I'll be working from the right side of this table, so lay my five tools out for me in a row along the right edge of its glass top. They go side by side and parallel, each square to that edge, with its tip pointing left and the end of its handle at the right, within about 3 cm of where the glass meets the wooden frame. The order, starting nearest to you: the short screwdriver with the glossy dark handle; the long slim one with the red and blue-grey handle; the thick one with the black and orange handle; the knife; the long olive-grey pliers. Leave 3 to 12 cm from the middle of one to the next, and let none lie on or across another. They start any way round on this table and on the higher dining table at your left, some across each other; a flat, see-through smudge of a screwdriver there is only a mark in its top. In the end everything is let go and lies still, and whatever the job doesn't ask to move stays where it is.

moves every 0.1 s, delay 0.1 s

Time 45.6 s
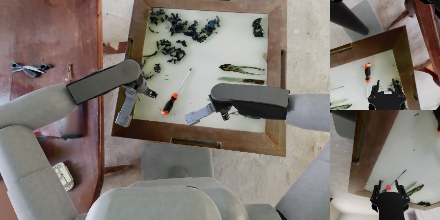C577 R538709292520598509460500592053e595610267 L462698311504599511407499537048e396608262

R430495508499477503506e448490533 L461479513505493497500
R430495507498477503500e445487530 L461479514505494498500
R434493510499477502500 L462480514505494499500e480489478
R435494509499478502500 L464480513505493498500
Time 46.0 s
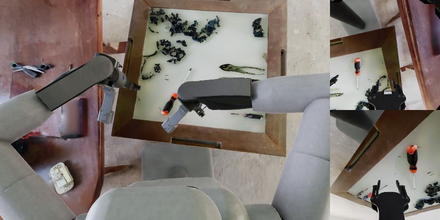C577 R510708296512599511432500573058e575608279 L447690316506598519404500528048e386605253

R442495507499481502500 L466483512505494499500
R448496506499483501500 L470485510504495499500
R463497504499488501500e464488505 L480489507503497499500
R473497502499492501500e473486503 L486492506502497500500
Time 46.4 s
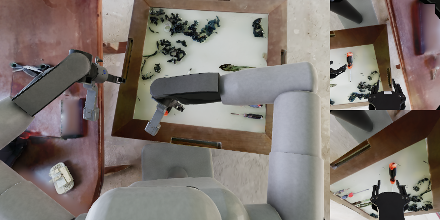C577 R489706298506599511416500554058e559606284 L434684321505597525402500521048e381602247

R489497504501496499500 L493496503
R496499501 L497497502
hold
hold
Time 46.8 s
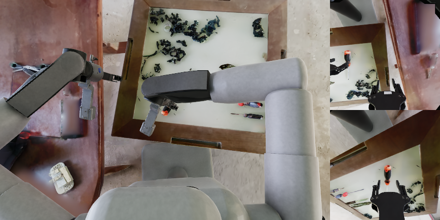C577 R487706299507599512414500552058e554606284 L433683321505597526402500520048e380602245

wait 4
R501509501500499500500
R502520501
R502528500
R502531500499498500500
R502526500
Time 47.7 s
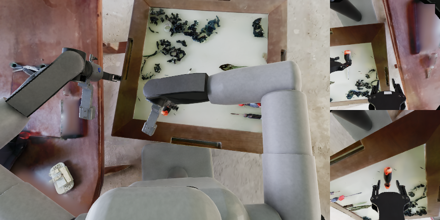C577 R487715300506599512414499551058e553609284 L433683321505597526402500520048e380602245

R502519499
R500512499
R499508499
R499504500500500500460
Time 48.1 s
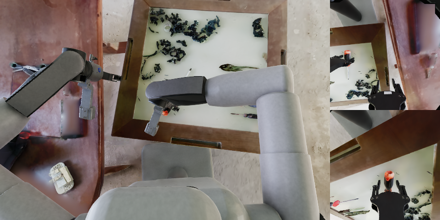C577 R488721300507599512414500550058e552612284 L433683321505597526402500520048e380602245

R499502500500500500460
R500501499500500500460
R500501499500500500466
R500501499500500500466
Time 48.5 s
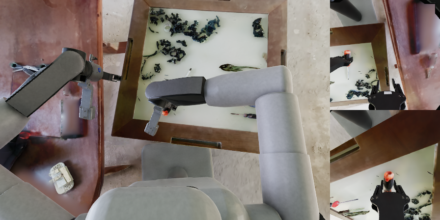C577 R488721301507599512414500551036e552613284 L433683321505597526402500520048e380602245

R500502499500500500466
R500497499
R500492499
R500483500
R499476502
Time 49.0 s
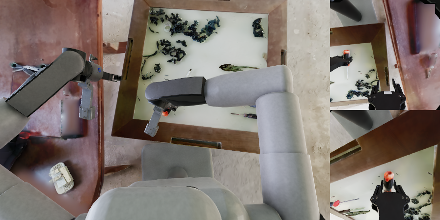C577 R488717300507599511414501550036e552610284 L433683321505597526402500520048e380602245

R499476502
R499479502
R500487502
R500494502
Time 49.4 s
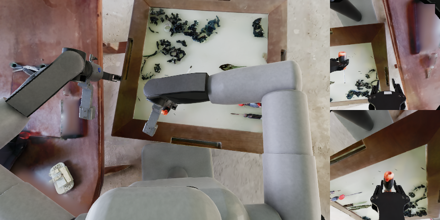C577 R488711300507599512414500550036e554607284 L433683321505597526402500520048e380602245

R500498501
R500498501
R500498501
hold
hold
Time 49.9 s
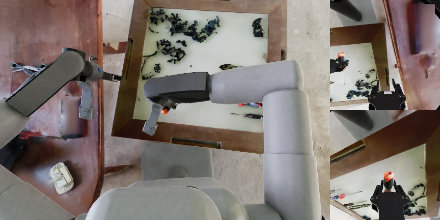C577 R488711300507599512414500550036e555606284 L433683321505597526402500520048e380602245

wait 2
R511500502500493500490
R522500504500486500490
R543500508500477500490
R557500510500469500490
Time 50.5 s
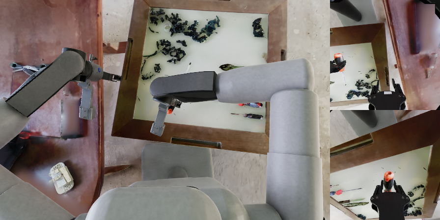C577 R496710301503599513405499530036e563602282 L433683321505597526402500520048e380602245

R568500512500465500490
R570499512500463500490
R572499512500464499490
R571499511500464499490e558501467
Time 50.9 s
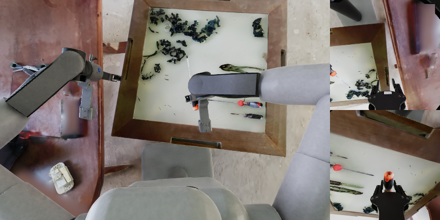C577 R527710307495599513406500466036e586596273 L433683321505597526402500520048e380602245

R571500510499464499490e558511462
R570502507498465500490
R573501507498464500490e537500465
R581500508498459499490e530494468
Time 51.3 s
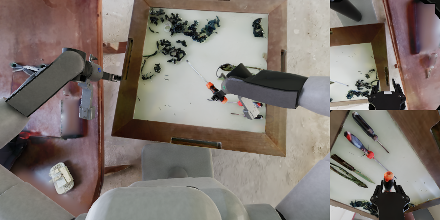C577 R548710311488599511432500427036e601595262 L433683321505597526402500520048e380602245

R587501508498457498490e524492472
R593501505498454496490e520493475
R588504501497459495490e515498481
R578508497496466495490e511504487
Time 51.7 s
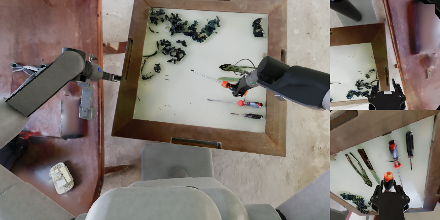C577 R573711314485599505476501403036e607595256 L433683321505597526402500520048e380602245

R549516497497482496490
R519522498498495499490
R504522497
R502520498e499515503
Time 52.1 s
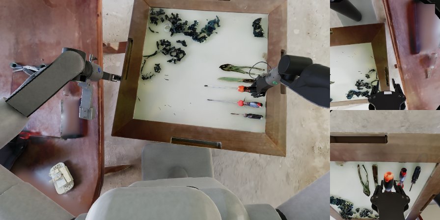C577 R582718314486599502487500401036e608598255 L433683321505597526402500520048e380602245

R500514498e501513500
R501510496
R502505497499500499515
R500502499500500499515
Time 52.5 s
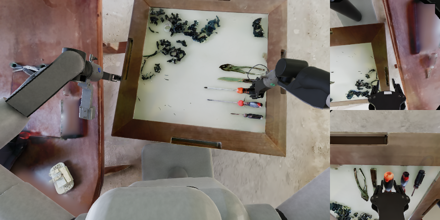C577 R582721314487599502486500401042e607601256 L433683321505597526402500520048e380602245

R500501499500499500512
R500501498
R501501498
R501501498
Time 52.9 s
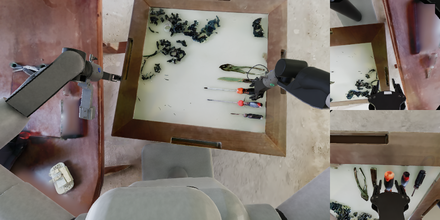C577 R582721314486599502487500401049e607601256 L433683321505597526402500520048e380602245

R501501498
R501501499
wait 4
R500496499
R500491500
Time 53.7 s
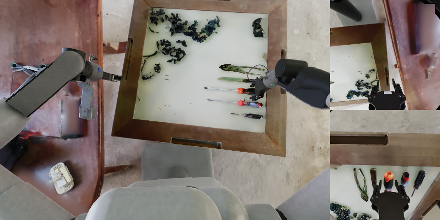C577 R582721313486599501488499401049e608600255 L433683321505597526402500520048e380602245

R500478501
R500469502
R500460504
R500455504
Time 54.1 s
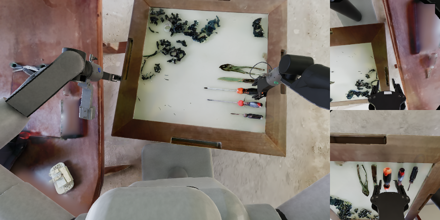C577 R582710313487599500488498401049e610597252 L433683321505597526402500520048e380602245

R499462504
R499470504
R500484502
R500493503
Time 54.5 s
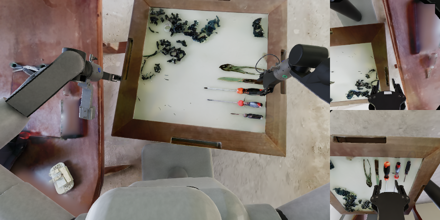C577 R582698314486599501488499401049e612592247 L433683321505597526402500520048e380602245

hold
hold
hold
hold
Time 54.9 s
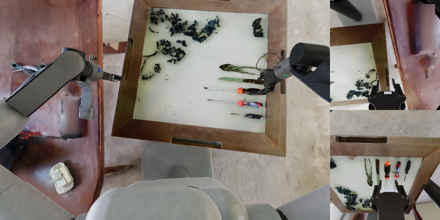C577 R582698314486599501488500401049e612592247 L433683321505597526402500520048e380602245

hold
hold
hold
hold
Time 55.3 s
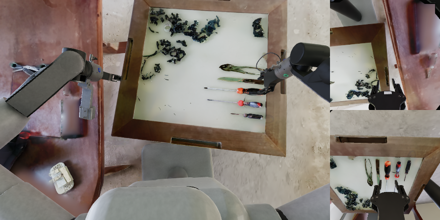C577 R582698314486599501488500401049e612592247 L433683321505597526402500520048e380602245

hold
hold
hold
hold
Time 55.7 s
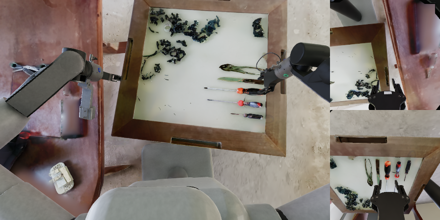C577 R582698314486599501488500401049e612592247 L433683321505597526402500520048e380602245

done
